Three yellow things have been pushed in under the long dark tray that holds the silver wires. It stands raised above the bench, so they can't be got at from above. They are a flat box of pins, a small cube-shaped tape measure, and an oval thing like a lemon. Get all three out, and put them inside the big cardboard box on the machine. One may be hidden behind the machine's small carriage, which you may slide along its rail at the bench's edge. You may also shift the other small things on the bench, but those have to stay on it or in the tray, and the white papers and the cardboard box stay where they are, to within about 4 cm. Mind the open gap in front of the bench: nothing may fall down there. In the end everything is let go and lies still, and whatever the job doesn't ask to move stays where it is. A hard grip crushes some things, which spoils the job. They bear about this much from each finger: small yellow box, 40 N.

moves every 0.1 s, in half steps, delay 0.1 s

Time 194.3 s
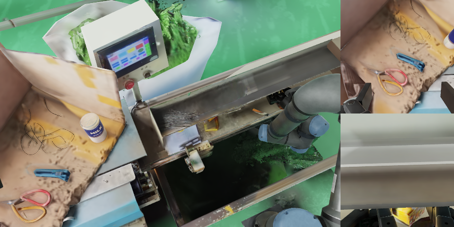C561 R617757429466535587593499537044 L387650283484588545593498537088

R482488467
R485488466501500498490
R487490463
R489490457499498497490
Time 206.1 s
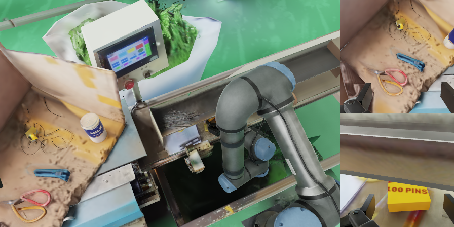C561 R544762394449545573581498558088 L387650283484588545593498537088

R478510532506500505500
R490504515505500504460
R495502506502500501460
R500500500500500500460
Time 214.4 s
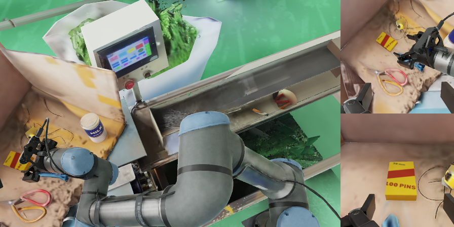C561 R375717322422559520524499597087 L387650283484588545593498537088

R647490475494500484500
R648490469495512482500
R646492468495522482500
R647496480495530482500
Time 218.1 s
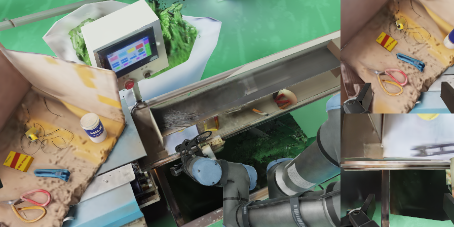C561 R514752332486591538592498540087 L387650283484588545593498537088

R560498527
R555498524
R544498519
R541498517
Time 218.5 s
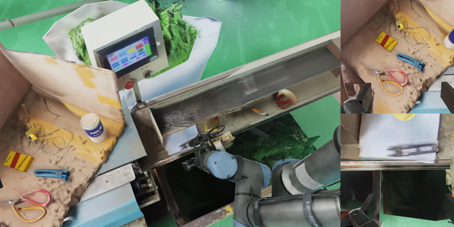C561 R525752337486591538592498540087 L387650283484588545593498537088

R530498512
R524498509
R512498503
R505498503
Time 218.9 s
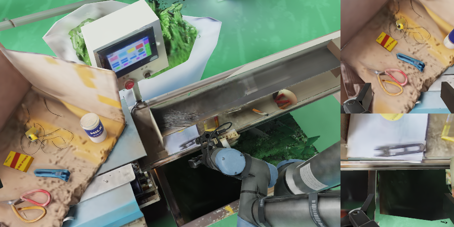C561 R530751339486591538592498540087 L387650283484588545593498537088

hold
hold
R485500499
R471500500504500502500
R454502504509500504500
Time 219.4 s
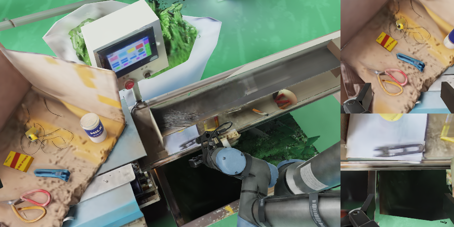C561 R529751339485591538592498539087 L387650283484588545593498537088

R446504510514502507500
R447508523524504509500
R452512535532504513500
R463516544538504514500
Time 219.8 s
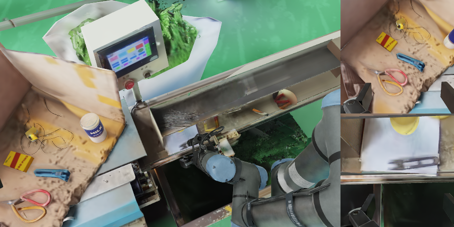C561 R520752342482585549592498538087 L387650283484588545593498537088

R470518548538504514500
R477518549538504514500
R480520550540504515500
R483520554540504515500
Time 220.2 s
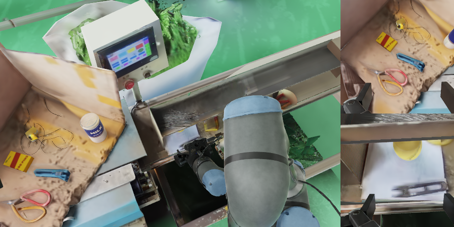C561 R514755351476569568594498535087 L387650283484588545593498537088

R485520555542506514500
R487516549537504511500
R488516543535504510500
R493512532525502508500
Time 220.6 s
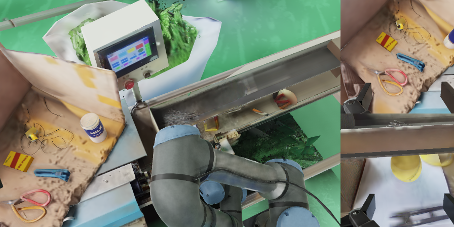C561 R511758361473547584595498532087 L387650283484588545593498537088

R497510525519502507500
R498504513507502503500
R497502505
hold
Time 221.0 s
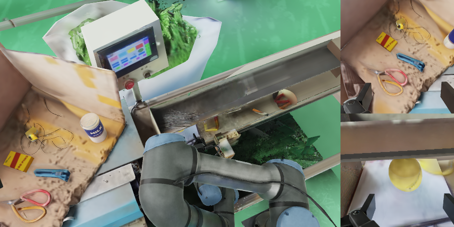C561 R510760365472537589595498530087 L387650283484588545593498537088

hold
hold
R498500514
R494504531500502500500
R486508553500504500500
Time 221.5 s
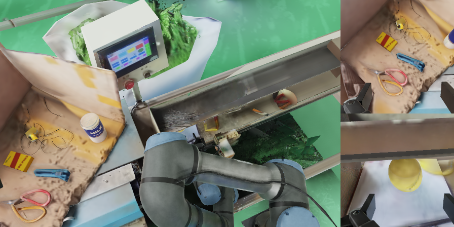C561 R510760366473537589595498530087 L387650283484588545593498537088

R478510565500506500500
R477508571
R480506570502502501500
R485504555
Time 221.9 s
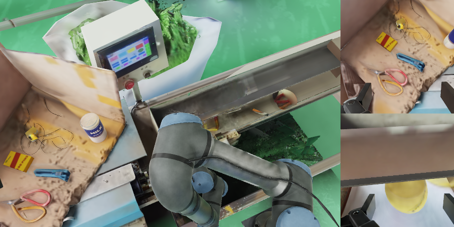C561 R506762378475537590596498527087 L387650283484588545593498537088

R489502541
R493500519502500501460
R497498510502500501460
R498500499500500500460
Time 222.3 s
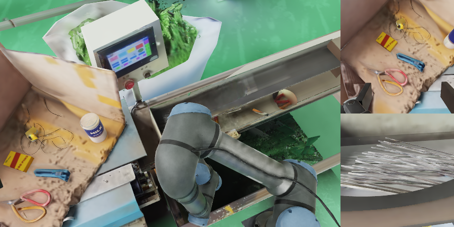C561 R504762384475536590596498527078 L387650283484588545593498537088

R500502500498500499460
R500502500500500500460
R500500500500500500460
R500500500500500500460
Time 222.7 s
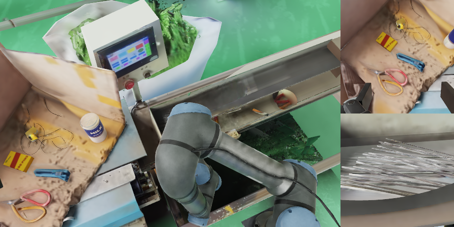C561 R504762384475536590596498527063 L387650283484588545593498537088

hold
R503494490
R505486480499498497490
R510480456503494495490
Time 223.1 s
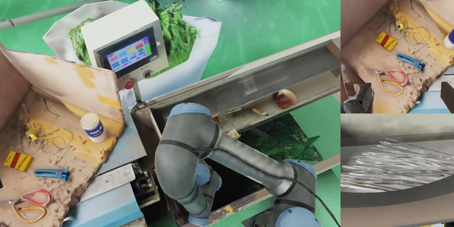C561 R505762383475536590596498527063 L387650283484588545593498537088

R512478442505492494490
R514482425503490495490
R514486420500492496490
R507482417495492496490
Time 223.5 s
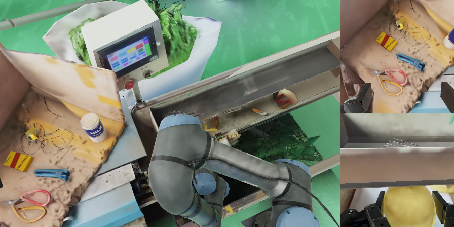C561 R507758372472536589595494532063 L387650283484588545593498537088

R500476418493492497490
R493454428490492497490
R488440437490492497490
R483424447490494497490
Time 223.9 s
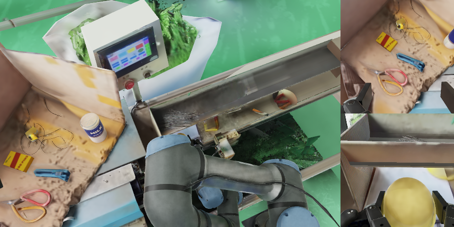C561 R507752358469541586593493537063 L387650283484588545593498537088

R480422450489492499490
R476424462489494499490
R476430471491492500490
R468428484491494500490
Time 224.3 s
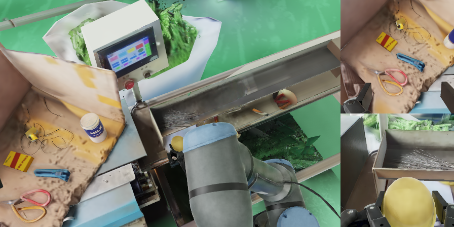C561 R503739349466547581591494542063 L387650283484588545593498537088

R462428491492492498490
R441416498490492497490
R428412501488488497490
R402406497488486497490
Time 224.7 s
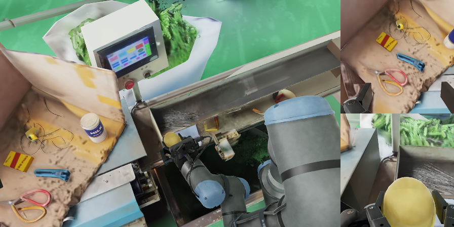C561 R495725348462552576588495547063 L387650283484588545593498537088

R389408491489486495490
R376412480490486493490
R376416476492484494490
R373422468494484495490
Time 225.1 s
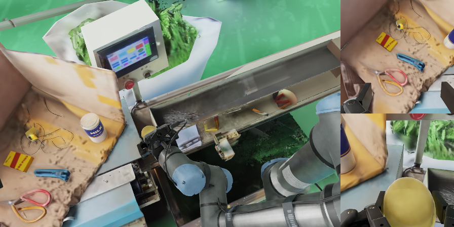C561 R474709345458559569583495555063 L387650283484588545593498537088

R372424465495484496490
R369430464495482496490
R368434465497482496490
R362446469497482496490
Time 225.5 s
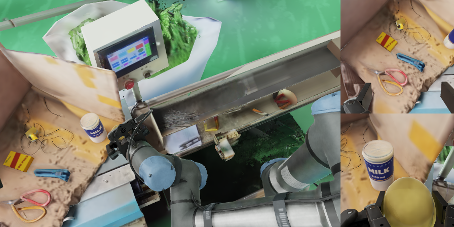C561 R450695339452562562577495564063 L387650283484588545593498537088

R357456474497482496490
R351478486497482496490
R351494495499484497490
R351520506499486497490
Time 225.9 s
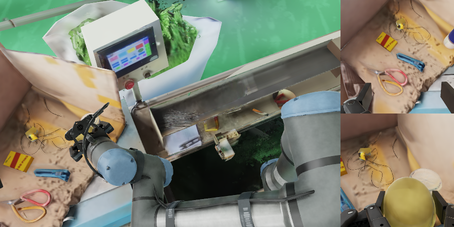C561 R424688335447564555569495573063 L387650283484588545593498537088

R353532509499486497490
R363556518497486501490
R368570521498488504490
R387592528501490507490
